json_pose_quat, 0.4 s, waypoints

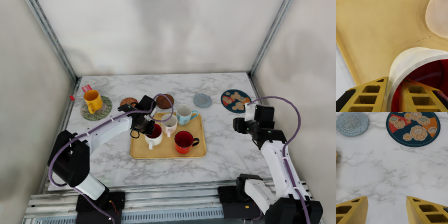R 276 -331 161, 69 -2 -72, -3 -100 0, 39. L 289 107 109, 31 -12 -94, -37 -93 -1, 8. Camera -166 36 897, 57 -4 -82, -5 -100 1
{"right": {"position": [0.276, -0.331, 0.161], "rotation": [0.005, 0.927, -0.012, 0.375], "gripper": 0.039}, "left": {"position": [0.289, 0.107, 0.109], "rotation": [0.028, 0.968, -0.187, 0.165], "gripper": 0.008}}

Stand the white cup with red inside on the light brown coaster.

{"right": {"gripper": 0.038}, "left": {"position": [0.414, 0.185, 0.123], "rotation": [0.020, 0.976, -0.141, 0.166], "gripper": 0.000}}
